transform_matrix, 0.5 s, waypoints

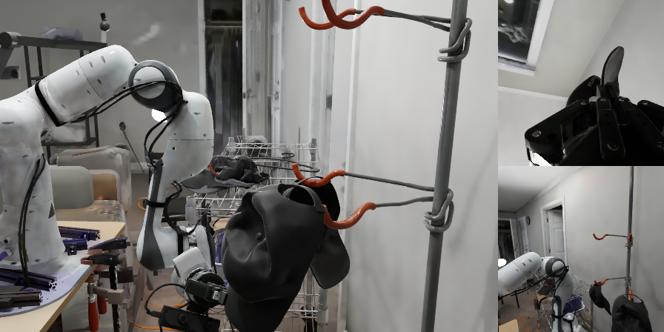R 505 -264 -45, 38 -87 32, 88 25 -40, 6. Camera 575 -1095 417, -3 97 -23, 100 4 0
matrix: -0.266 0.884 0.384 0.505 -0.432 0.247 -0.868 -0.264 -0.862 -0.396 0.316 -0.045; gripper: 0.006

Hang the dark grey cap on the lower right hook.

matrix: -0.279 0.877 0.391 0.556 -0.432 0.249 -0.867 -0.228 -0.858 -0.410 0.310 -0.057; gripper: 0.000
